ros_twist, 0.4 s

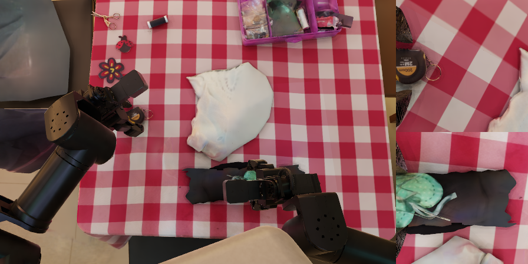R 259 -126 29, 13 20 -97, 99 0 13, 66. L 465 171 14, 15 -30 -94, -90 -44 0, 63. Camera 189 16 995, 22 -1 -98, -7 -100 0

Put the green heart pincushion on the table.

right_twist: {linear: {x: 0.027, y: -0.043, z: 0.091}, angular: {x: 0.00, y: 0.00, z: 0.00}}
right_gripper: {position: 0.025}
left_twist: {linear: {x: -0.006, y: 0.012, z: 0.042}, angular: {x: 0.00, y: 0.00, z: 0.00}}
left_gripper: {position: 0.063}
